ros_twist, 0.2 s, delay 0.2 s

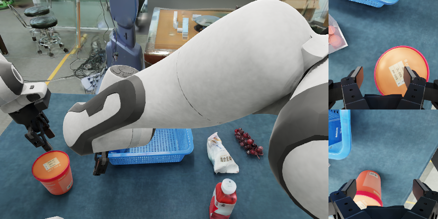R 333 203 191, -3 35 -94, -96 -26 -7, 80. L 404 380 184, -4 -28 -96, -94 -32 13, 58. Camera -86 -12 771, 75 3 -66, 5 -100 2

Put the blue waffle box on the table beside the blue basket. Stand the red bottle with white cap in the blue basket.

right_twist: {linear: {x: -0.021, y: -0.145, z: 0.014}, angular: {x: -0.13, y: -0.08, z: 0.44}}
right_gripper: {position: 0.080}
left_twist: {linear: {x: 0.092, y: -0.122, z: -0.006}, angular: {x: 0.21, y: 0.20, z: 0.52}}
left_gripper: {position: 0.059}
